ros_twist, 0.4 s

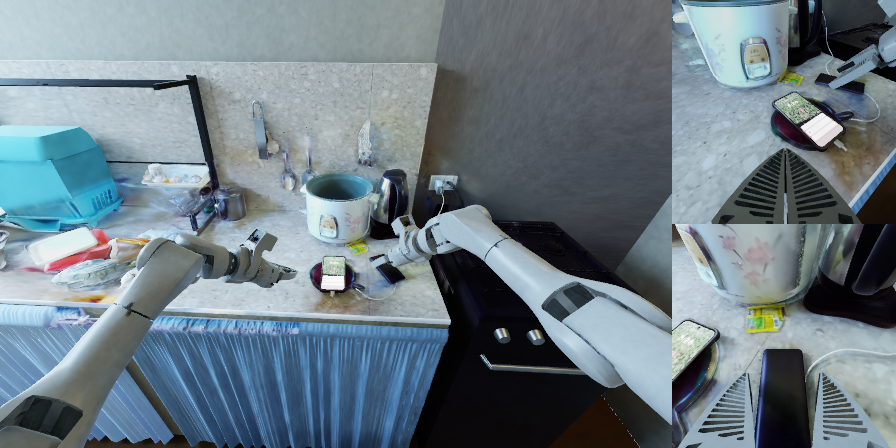R 770 -150 27, 60 24 -76, 38 -92 1, 89. L 657 148 72, 59 -47 -66, -63 -77 -1, 0. Base. Camera 51 23 626, 85 0 -53, 0 -100 1

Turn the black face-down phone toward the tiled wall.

right_twist: {linear: {x: -0.005, y: 0.001, z: -0.013}, angular: {x: 0.01, y: 0.02, z: 0.00}}
right_gripper: {position: 0.078}
left_twist: {linear: {x: 0.000, y: 0.000, z: 0.000}, angular: {x: 0.00, y: 0.00, z: 0.00}}
left_gripper: {position: 0.000}
cmd_vel: {linear: {x: 0.000, y: 0.000}, angular: {z: 0.000}}
